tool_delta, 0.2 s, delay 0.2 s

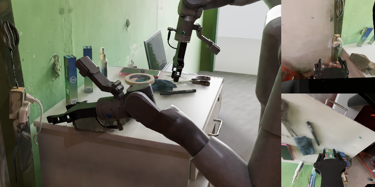R 130 470 1317, -17 99 -2, 10 -1 -99, 33. L -209 426 904, -85 30 44, 46 0 89, 72. Camera 572, 0 38 93, 100 0 0

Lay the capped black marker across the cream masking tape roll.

R510484509499498496501 L500500500500500500501
